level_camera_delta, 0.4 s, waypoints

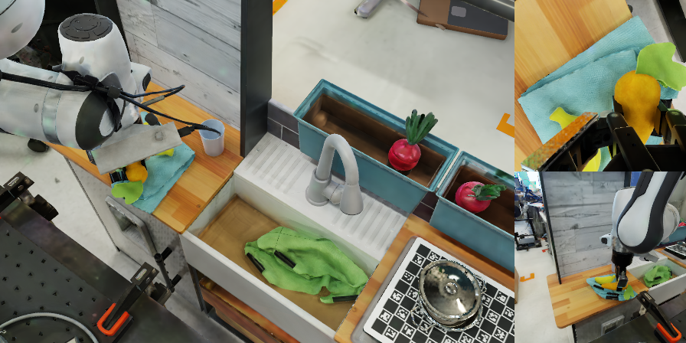R -230 832 523, -1 100 -2, -89 -2 -46, 28. Camera 876, 0 85 53, 100 0 0

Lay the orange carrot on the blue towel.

R506514506502498498473
